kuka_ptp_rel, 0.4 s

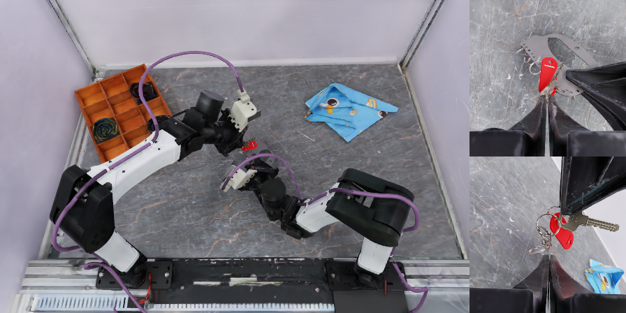R joints 59 102 29 66 33 -43, 300 -16 110, 89 44 -11, 37 -58 73, 2. L joints -36 91 68 -20 18 16, 322 21 159, 38 -66 -65, -86 -51 0, 1. Camera -164 2 955, 49 4 -87, 1 -100 -4

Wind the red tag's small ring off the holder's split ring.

R: PTP_REL {A1 0.48, A2 -0.96, A3 1.08, A4 -2.92, A5 -0.22, A6 8.45}
R: GRIP(0.0)
L: PTP_REL {A1 -0.07, A2 -0.07, A3 -0.05, A4 -0.07, A5 0.00, A6 -0.04}
L: GRIP(0.0)
